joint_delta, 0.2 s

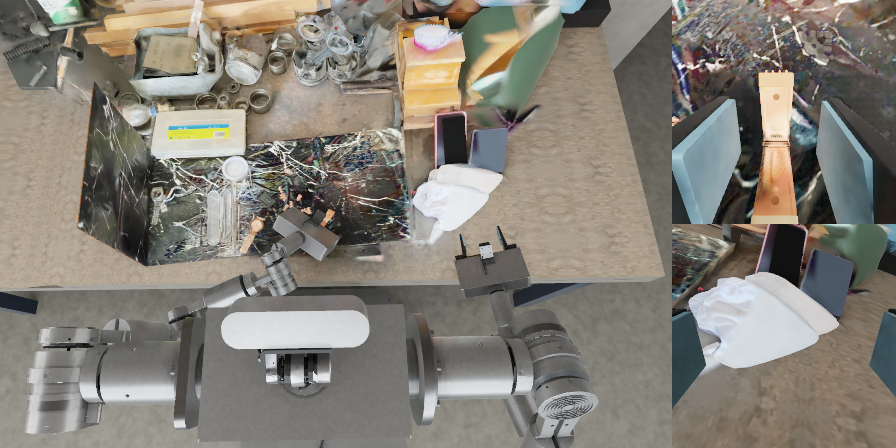R joints 59 -85 72 118 -46 -25 -153, 312 -409 137, 93 1 -37, 13 -95 29, 82. L joints -93 -107 159 -84 27 65 -36, 400 -14 27, 55 -40 -73, -59 -81 0, 38. Camera -8 -44 1207, 32 0 -95, -2 -100 0

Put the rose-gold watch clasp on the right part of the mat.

L509491485505509492518500
